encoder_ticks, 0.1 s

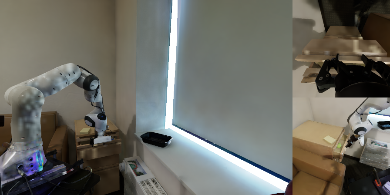R joints -10 61 25 -104 82 177 -139, 592 138 -84, 27 40 -88, -81 58 1, 89. Camera -364 -818 519, 88 45 -13, 46 -89 2
1934,2746,2328,868,2986,4065,471,89

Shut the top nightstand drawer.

2037,2789,2271,972,2905,4041,624,89
